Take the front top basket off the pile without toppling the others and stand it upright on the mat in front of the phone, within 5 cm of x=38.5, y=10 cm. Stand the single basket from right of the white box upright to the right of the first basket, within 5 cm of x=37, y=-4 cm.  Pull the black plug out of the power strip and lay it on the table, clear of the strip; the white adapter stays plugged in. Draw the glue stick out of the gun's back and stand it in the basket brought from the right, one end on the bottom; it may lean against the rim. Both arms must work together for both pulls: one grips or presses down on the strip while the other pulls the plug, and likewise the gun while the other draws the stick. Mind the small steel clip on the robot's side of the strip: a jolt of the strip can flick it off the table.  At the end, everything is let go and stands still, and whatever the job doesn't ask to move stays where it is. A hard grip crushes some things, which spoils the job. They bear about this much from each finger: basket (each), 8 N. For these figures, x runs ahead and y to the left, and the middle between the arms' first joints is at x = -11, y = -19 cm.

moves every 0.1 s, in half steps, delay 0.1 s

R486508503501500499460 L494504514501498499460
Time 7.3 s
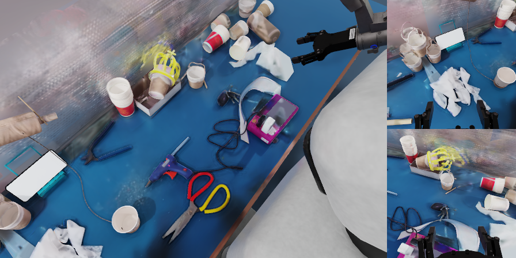C560 R575624388424558530535497594070e651618299 L424624229467556576592500540070e521610154

R474514505500500497460 L485508528504494499460
R442530509500498494464e506490535 L473518565509490497464
R416542517500498492484e504494557 L461526593510484496483
R395556509497496489494 L457528614511484495493
R387556515500496489500 L455528621514482495500
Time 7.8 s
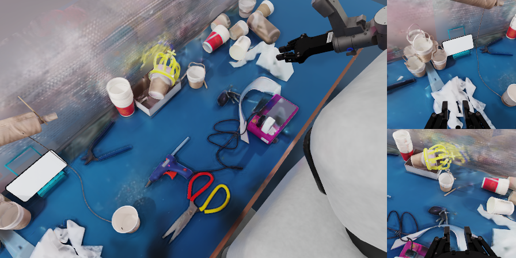C560 R563631392428562531537495593023e651617307 L416629241459554573586496551023e512617157

R382556513500494489500 L451528622511484495500
R384554515500494489500 L449526623510486496500e401548553
R385554519500496489500 L434524616503492497500e383518549
R385554519500496489500 L426530605493498496500
R385554519502496490500e433494609 L409520576476510501500
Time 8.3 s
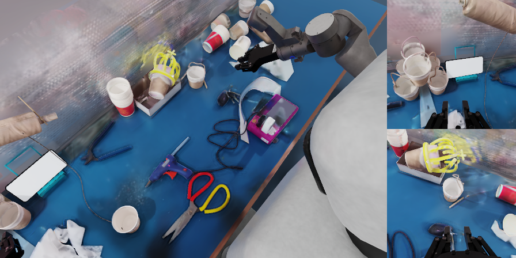C560 R535647396435570530535492593023e642621332 L401638268451552570577489563022e488627169

R385552522502496490500e422496600 L400508552465520504500
R396550525500498489500 L404496509456528506500e359338500
R398540523500498492500 L417490480455532508500e392330501
R422524517 L434490466463522508500
R447512512501498499500 L457492475477512505500
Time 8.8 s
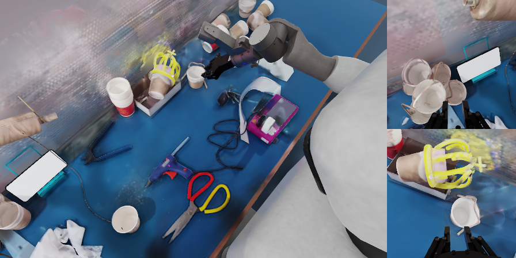C560 R510660401441575529532489594023e623624351 L381639276463571560589509544022e457603174

R477506508e480494517 L482494493490506501500
R491500503e494490511 L492494497
R501498504
hold
hold
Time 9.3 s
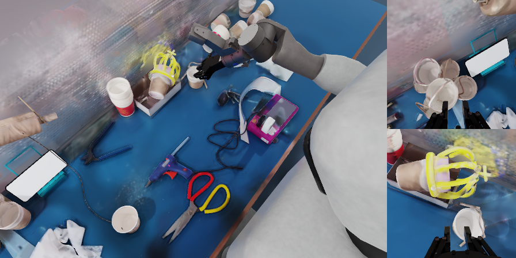C560 R505661402441575529531488594023e618624354 L378638274465575556591513540022e453599177

hold
R496512507 L497514506
R490524510 L493526513
R483540511 L491540525
R480550511 L488548531
R483548508 L491546528
R486540505 L494540520
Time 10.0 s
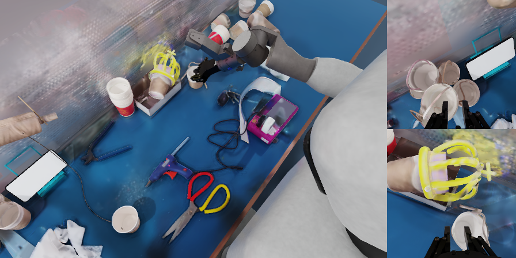C560 R503668405441575530532488594023e615625354 L376646278465575555591513540022e452604181

R489530503e490498507 L494530511
R490526501e493496507 L497526508
R497514503501500499484 L497514506500500500484
R500504503501500499484 L500506503500500500484
R499498501500500500491 L499500501501500501491
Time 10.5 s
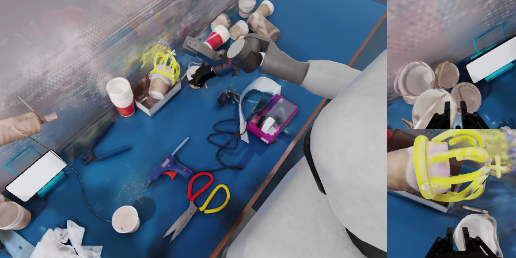C560 R500676406442576529532488594011e613626355 L375653281465575556591513540010e451607184

R499500499
hold
hold
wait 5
R501488499 L500484500
R504476499 L500470500
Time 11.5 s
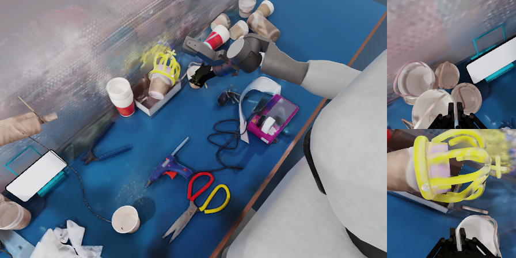C560 R500676406442576529532488594006e613626355 L374653281465575556591513540005e451607184

R507452499 L500442500
R511436497 L499422501
R508442500 L496428501
R506458503 L496448501
R503478503 L500478500
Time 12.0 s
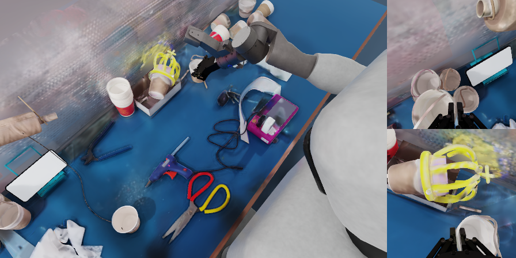C560 R502666404442576529532488594006e615624356 L374640281465575556591513540005e450604184

R500488503e504488507 L500492500
R499496501e504490507
hold
hold
R500496503
